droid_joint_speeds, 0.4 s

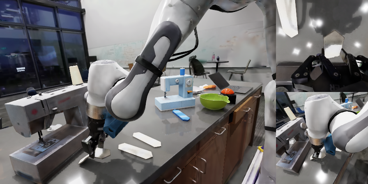R joints 20 11 14 -132 -14 158 19, 487 333 75, 24 10 -97, -44 90 -1, 49. Camera 31 491 414, 74 -63 -25, -66 -75 -7

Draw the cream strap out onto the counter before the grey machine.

[0.07, 0.21, -0.10, 0.00, -0.20, 0.20, 0.16, 0.89]
